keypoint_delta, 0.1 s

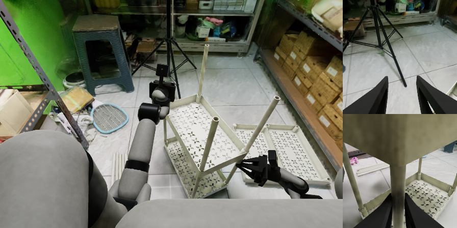R 266 601 318, -93 8 36, 36 0 93, 14. L -12 429 597, 25 23 94, 97 0 -26, 36. Base. Camera 827, 0 72 70, 100 -1 0

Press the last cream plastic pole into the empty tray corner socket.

R500502499506501514496501488 L490500500501504500492504501
